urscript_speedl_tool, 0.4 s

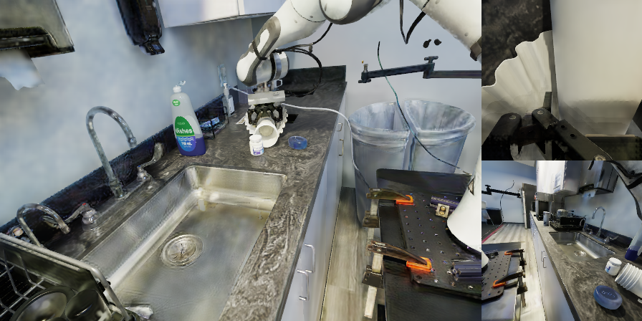R 53 403 1007, -1 100 0, -100 -1 4, 77. Camera 569, -6 46 88, 99 14 0

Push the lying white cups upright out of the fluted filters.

speedl(in_tool([-0.025, 0.000, 0.000, 0.00, 0.00, 0.00]), a=5)
rq_move(35)
